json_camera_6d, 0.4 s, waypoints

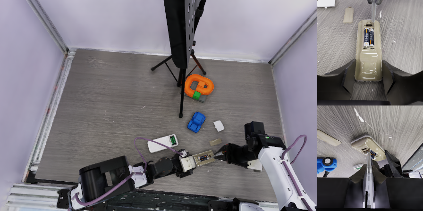R 246 211 802, -30 41 86, -24 84 -48, 10. L 146 246 847, 92 -13 36, 28 88 -38, 49. Camera 892, 1 -40 -92
{"right": {"position": [0.246, 0.211, 0.802], "rotation": [0.925, 0.349, 0.152, -0.239, 0.842, -0.483], "gripper": 0.010}, "left": {"position": [0.146, 0.246, 0.847], "rotation": [0.271, -0.453, -0.849, 0.277, 0.882, -0.382], "gripper": 0.049}}

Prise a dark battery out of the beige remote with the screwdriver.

{"right": {"position": [0.254, 0.212, 0.811], "rotation": [0.867, 0.403, 0.292, -0.188, 0.809, -0.557], "gripper": 0.000}, "left": {"position": [0.145, 0.247, 0.851], "rotation": [0.286, -0.463, -0.839, 0.286, 0.877, -0.386], "gripper": 0.008}}
